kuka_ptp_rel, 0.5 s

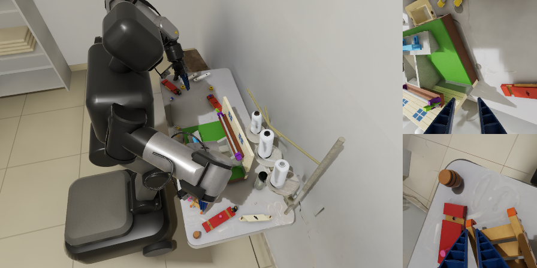R joints -74 -60 110 -119 118 -83 -24, 202 -329 65, -11 -51 -85, -43 80 -42, 9. L joints -10 108 -45 -115 -26 -34 136, 268 287 191, 18 -60 -78, 30 79 -54, 26. Camera 115 -677 1085, 14 58 -80, 97 -23 0

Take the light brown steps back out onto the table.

R: PTP_REL {A1 2.89, A2 0.93, A3 -1.77, A4 1.83, A5 1.56, A6 -0.60, A7 -0.59}
R: GRIP(0.0)
L: GRIP(25.9)
